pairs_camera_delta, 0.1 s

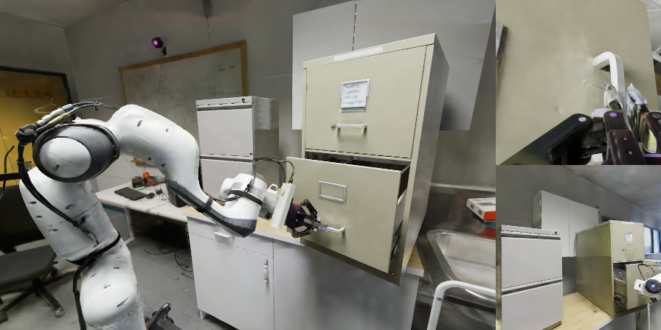R 255 204 690, 93 36 2, -34 91 -21, 13. Camera 590, -4 -97 -23

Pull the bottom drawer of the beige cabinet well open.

position x=-48 y=+14 z=-49 rotation rx=+0.1 ry=+1.5 rz=+0.3 grip=-13
